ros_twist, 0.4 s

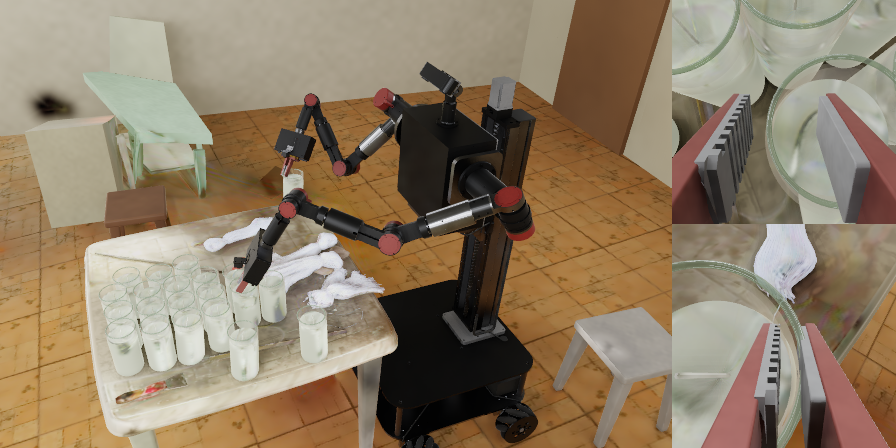R 377 -500 157, 50 38 -78, 59 -81 -1, 7. L 681 104 174, 47 -16 -87, -32 -95 0, 27. Camera 875 1408 1265, -29 -77 -56, -94 35 0

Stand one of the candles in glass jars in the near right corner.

right_twist: {linear: {x: -0.001, y: -0.005, z: -0.012}, angular: {x: 0.00, y: 0.00, z: -0.01}}
right_gripper: {position: 0.000}
left_twist: {linear: {x: 0.002, y: 0.003, z: -0.021}, angular: {x: 0.00, y: 0.00, z: 0.00}}
left_gripper: {position: 0.028}
